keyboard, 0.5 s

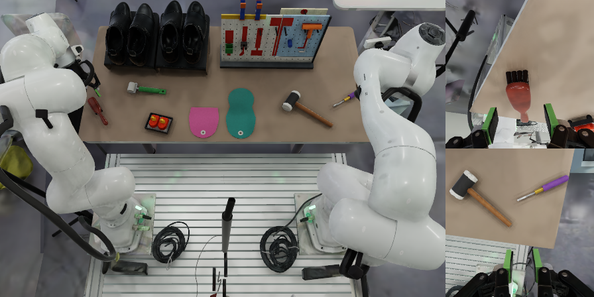R 485 922 596, -3 99 17, 98 0 17, 25. L -533 1123 687, 28 87 -41, 83 0 56, 61. Camera 1175, 0 92 39, 100 0 0

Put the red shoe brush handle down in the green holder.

R> x1 L> d1 f15 s3 x1
